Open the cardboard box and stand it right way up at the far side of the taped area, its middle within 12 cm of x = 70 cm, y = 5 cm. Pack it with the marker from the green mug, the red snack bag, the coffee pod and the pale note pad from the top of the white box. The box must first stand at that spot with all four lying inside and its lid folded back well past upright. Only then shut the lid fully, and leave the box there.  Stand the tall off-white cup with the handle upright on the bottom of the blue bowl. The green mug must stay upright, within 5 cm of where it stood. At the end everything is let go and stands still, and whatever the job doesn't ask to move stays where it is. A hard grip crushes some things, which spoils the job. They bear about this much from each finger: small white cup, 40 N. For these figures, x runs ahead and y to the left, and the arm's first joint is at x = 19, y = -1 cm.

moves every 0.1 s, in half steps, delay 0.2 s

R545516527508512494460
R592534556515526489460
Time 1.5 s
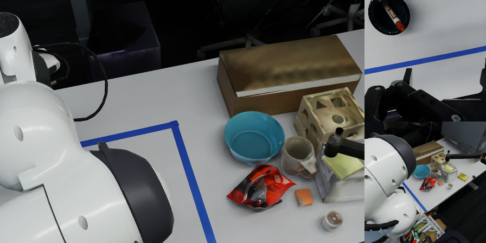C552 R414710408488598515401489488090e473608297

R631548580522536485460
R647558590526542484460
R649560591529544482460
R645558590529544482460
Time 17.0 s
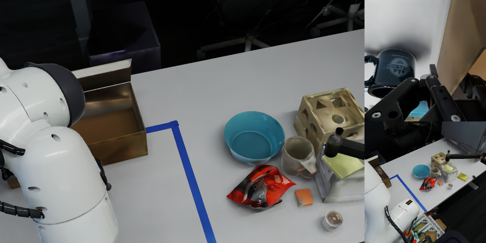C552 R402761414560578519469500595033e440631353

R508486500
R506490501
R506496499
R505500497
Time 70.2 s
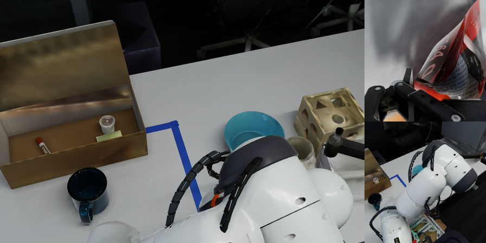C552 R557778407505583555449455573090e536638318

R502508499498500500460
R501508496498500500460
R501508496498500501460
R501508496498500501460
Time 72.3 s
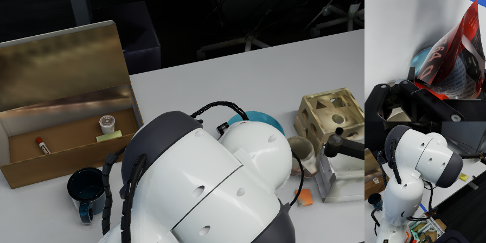C552 R534746420505586550446460574082e508616313

R428432621475510484490
R414432613477512484490
R403432605478514487490
R388438585480516487490
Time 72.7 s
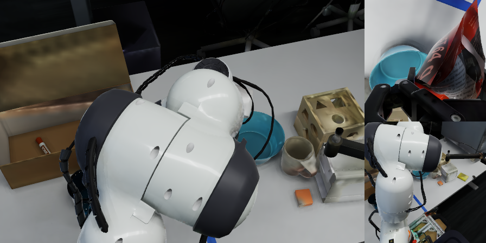C552 R520736440509591540445471578082e497613323

R377444568482516488490
R367456543486518489490
R358468526490520491490
R354480503491522494490
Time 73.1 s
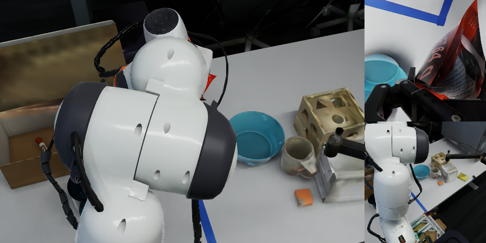C552 R498728455513594531447480582082e490613330

R352488490493524494490e449498515
R353492480495524495490e450498513
R352492473496526493490
R353490470497526493490
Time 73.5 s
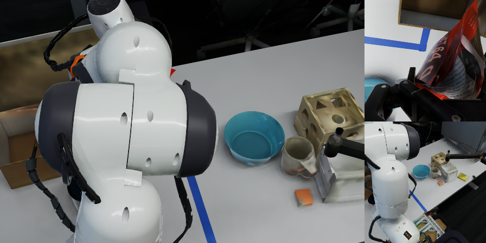C552 R471725456514595526454483587081e485613334

R353488471497526493490
R354492476497526493490
R353496480499526496490
R376536487499522496490e489536573
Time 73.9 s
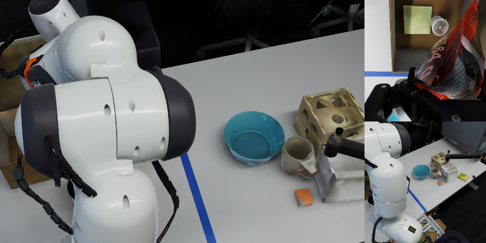C552 R444725451516596522462485591081e479614337

R401574493499520496490e492548588
R450616503499516496490
R484640508499512496490
R507652514501510496490
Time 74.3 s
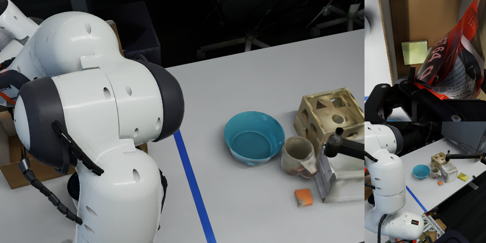C552 R422730447518596520469486594081e476618346

R510654521504508499490
R505630522506506501490
R499604520506504501490e491552557
R497568522508504500490e487538538
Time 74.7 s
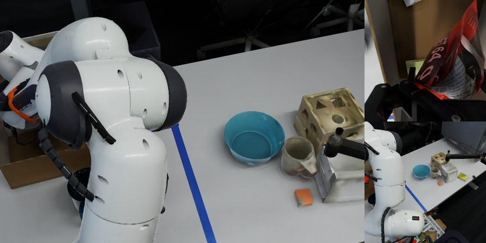C552 R422754445520596517471489595081e477627359

R499542522509504498490
R499520522511504498490
R501510523511504498490
R503502521511504498490
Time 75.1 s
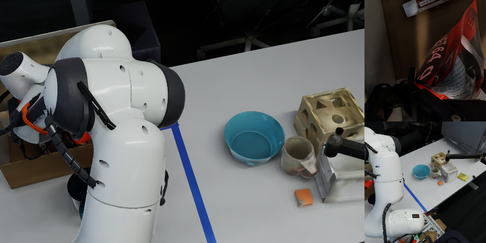C552 R421768445519597515471491595081e476635367

R504496519511504498490
R502490519510504500514
R502488517508504500509
R504488517508504500509
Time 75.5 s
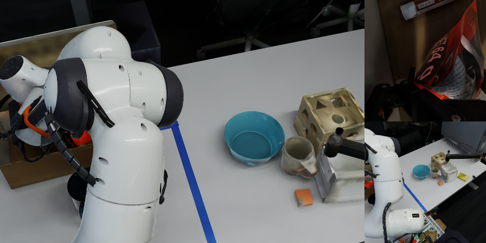C552 R421771446520597516471490595081e475636368

R504488517508504500505
R503490513506504499500
R504492507
R503494503
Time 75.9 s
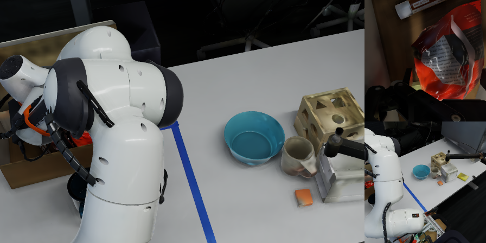C552 R421770447520596518473488595090e475636368

R502496500
R502496499
R502496499
R502496499
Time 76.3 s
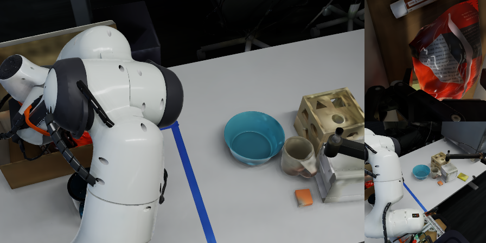C552 R421770448520596519474487596090e475636368

R502496499
R502496499
R502496499
R500498498
R501498496
hold
hold
R501500496
R503500497
R503500497
R503500497
R503500497
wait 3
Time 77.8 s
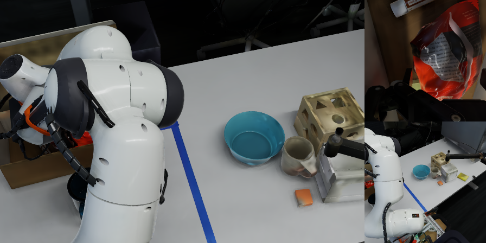C552 R421769448520596519474487596090e476636368

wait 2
R500450500
R500400500
R499356506500498500500
R502332509500498500500
R495340532502496509500
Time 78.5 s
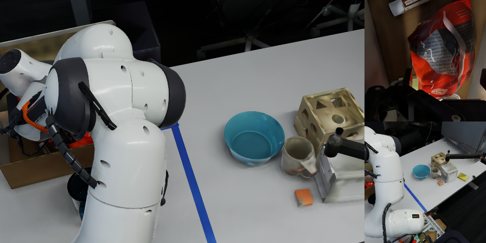C552 R420762449519596520474486595090e476633365

R489354555503496515500e493458449
R479382590503494523500e501490488
R466402617503492531500
R454426641504492534500
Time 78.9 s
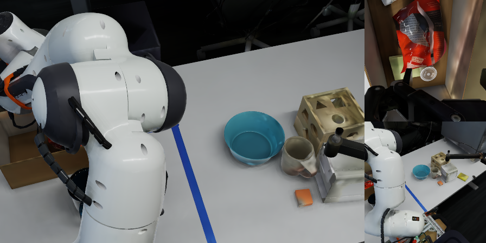C552 R419738455514596523472481594090e477624356

R445446656502492535500
R438478666499492533500
R431502673496494528500
R430530677493498519500e434658632
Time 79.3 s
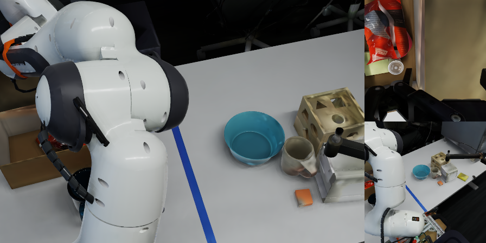C552 R416723473502596529471473592090e477627359

R431544673491500512500e400680627
R443548630490500508500
R458544583490500506500
R477534546493500504500
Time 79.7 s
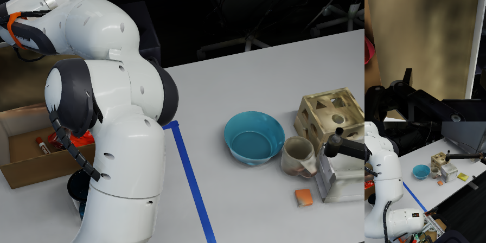C552 R408721495494595530472469591090e473641372

R492524527493500504500
R498518516493500503500
R498518508494500501500
R493520503494500501500
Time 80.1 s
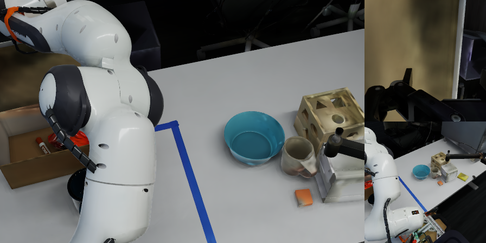C552 R405724503492595530472469591090e467651378

R493518504
R496510507
R501502506
R505498505
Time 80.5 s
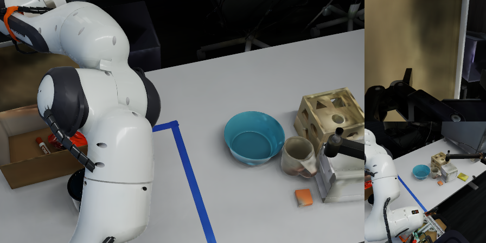C552 R404726503492596527472472592090e466653379

R504496501
R502496499
R500498498
hold
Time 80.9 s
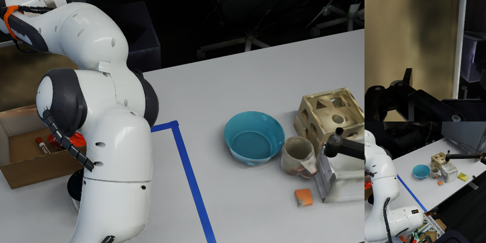C552 R404726504492596527472472592090e465655380

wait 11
R502534499
R502568500
R504592499
R501602502
R504566493503502503500
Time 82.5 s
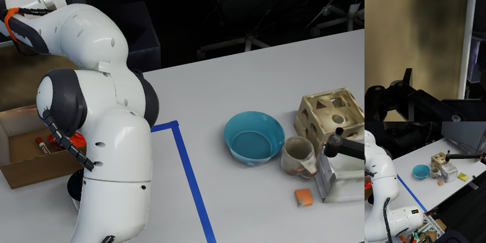C552 R405730502493597525471474592090e465655380

R507526479
R517466455502504500500
R526424426496504499500
R533400397493502496500
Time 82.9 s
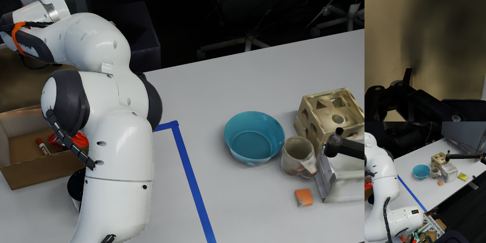C552 R405740501492597524471475592090e467656380

R540394374489502495500e541362411
R546406355487504493500e535358395
R551422344485502492500
R556444332484500490500
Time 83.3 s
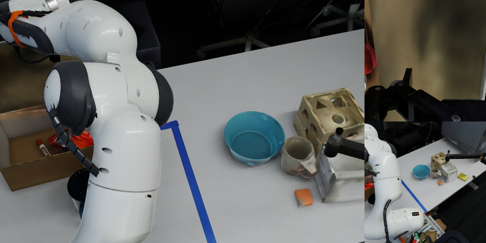C552 R408726491492597521472477593090e472643373

R560464325484500490500
R561490321484498490500
R563506322484498490500
R561524329488498491500
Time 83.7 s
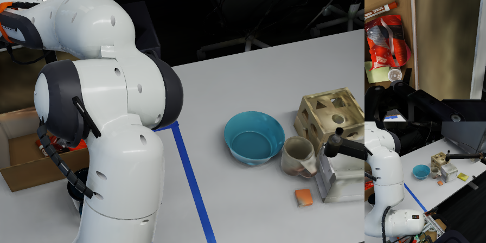C552 R413715470493599514472485595090e475627358

R560538340492498490500e452426355
R554560357496500491500
R551576370500500492500
R546596392504500493500
